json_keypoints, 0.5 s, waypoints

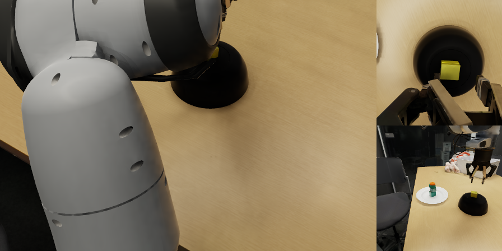R 649 -210 156, 4 2 -100, 36 -93 -1, 51. Camera -187 2 856, 63 -13 -77, -20 -98 0
{"arm": {"points": [644.4, -212.5, 276.2, 636.1, -176.9, 156.6, 661.4, -242.9, 156.1]}}

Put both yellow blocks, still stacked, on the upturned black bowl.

{"arm": {"points": [638.8, -209.5, 286.1, 626.9, -175.8, 166.3, 651.0, -241.8, 165.9]}}
